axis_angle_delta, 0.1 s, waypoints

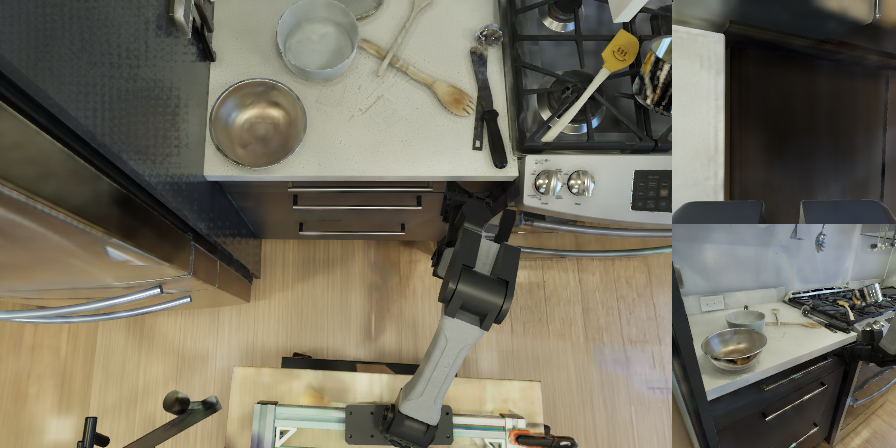R 503 -142 -76, 84 -29 -47, -49 -2 -87, 0. Camera 149 123 1022, 23 0 -97, 0 -100 1

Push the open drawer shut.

position: 0.9 0.2 -0.4; rotation: -0.05 -0.55 -0.84 1.5
